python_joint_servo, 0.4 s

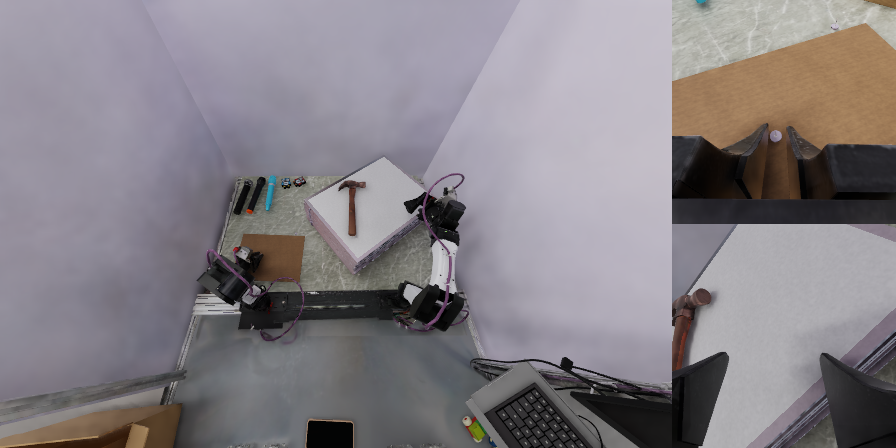R joints -24 62 51 -12 -31 21, 341 -351 252, 93 15 -33, -4 -85 -52, 87. L joints 58 79 13 -7 76 73, 218 354 30, 86 -46 -22, -47 -88 0, 17. Camera -170 18 977, 51 -3 -86, -2 -100 3
right.servo_j([-0.425, 1.085, 0.895, -0.214, -0.545, 0.365])
right.gripper.move(0.087)
left.servo_j([1.007, 1.387, 0.224, -0.120, 1.326, 1.276])
left.gripper.move(0.017)

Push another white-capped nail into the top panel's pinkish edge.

left.servo_j([1.006, 1.404, 0.221, -0.091, 1.315, 1.265])
left.gripper.move(0.016)
